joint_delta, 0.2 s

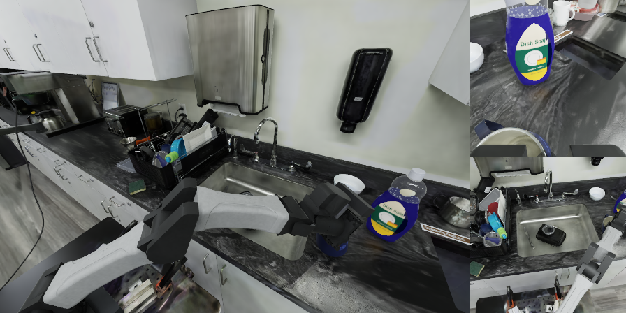R joints -45 155 134 -8 0 0, 493 -497 245, 61 -62 -49, -71 -71 1, 7. Camera 73 -404 721, 72 46 -52, 52 -85 -3

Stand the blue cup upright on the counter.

R501528503492503503493
